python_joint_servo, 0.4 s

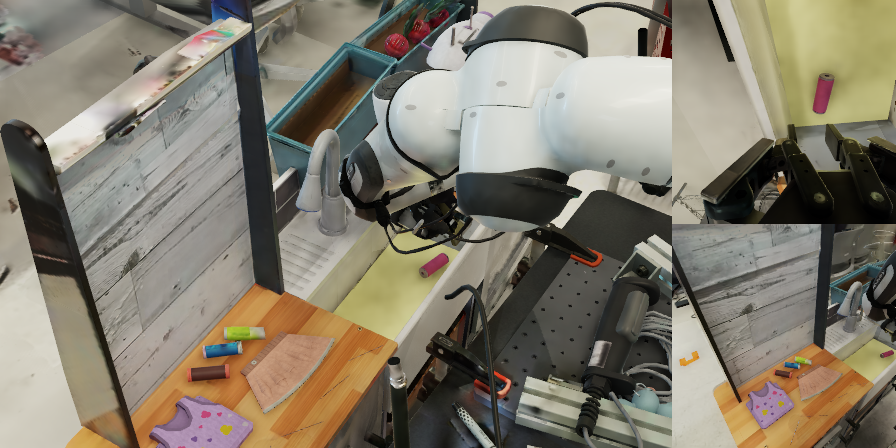R joints 29 86 -44 -91 58 143 56, 551 -209 -15, -15 -28 -95, 99 -9 -13, 37. Camera -5 795 1050, 45 -58 -68, -79 -62 0
arm.servo_j([0.500, 1.499, -0.767, -1.580, 1.014, 2.491, 0.986])
arm.gripper.move(0.037)

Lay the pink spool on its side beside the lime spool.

arm.servo_j([0.468, 1.504, -0.746, -1.542, 0.971, 2.488, 1.005])
arm.gripper.move(0.038)
